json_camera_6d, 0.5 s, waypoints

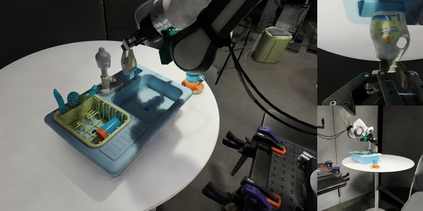R -101 -194 651, -66 17 73, -57 52 -64, 18. Camera 524, 9 -72 -69
{"arm": {"position": [-0.101, -0.194, 0.651], "rotation": [0.487, 0.838, 0.245, -0.571, 0.518, -0.637], "gripper": 0.018}}

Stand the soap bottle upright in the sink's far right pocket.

{"arm": {"position": [-0.104, -0.182, 0.665], "rotation": [0.475, 0.847, 0.239, -0.567, 0.502, -0.653], "gripper": 0.000}}
